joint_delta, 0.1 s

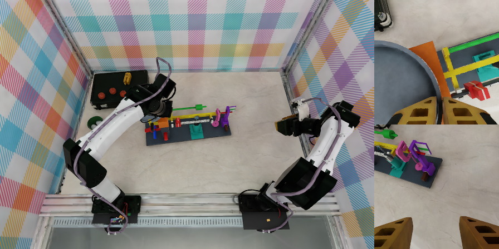R joints -41 77 74 -82 -50 -64, 257 -355 240, 54 54 -64, 51 -82 -26, 42. L joints -38 93 94 -65 -13 -24, 328 104 228, 47 -7 -88, -18 -98 -1, 4. Camera -163 1 960, 50 1 -87, -1 -100 -1

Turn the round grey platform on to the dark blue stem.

R500500500500500500501 L499480470527496495496
